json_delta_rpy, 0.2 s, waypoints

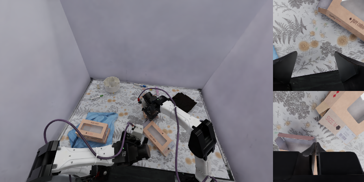R 336 -18 87, 20 20 -96, 72 -69 1, 2. L 154 76 109, 71 -11 -70, -17 -99 -1, 88. Camera -42 64 805, 66 4 -75, 10 -99 3

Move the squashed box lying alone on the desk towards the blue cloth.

{"right": {"position": {"x": -11.1, "y": 44.8, "z": -0.3}, "rotation": {"roll": 0.0, "pitch": 0.0, "yaw": 8.5}, "grip": 0.00}, "left": {"rotation": {"roll": -0.1, "pitch": -0.1, "yaw": 0.0}, "grip": 0.94}}
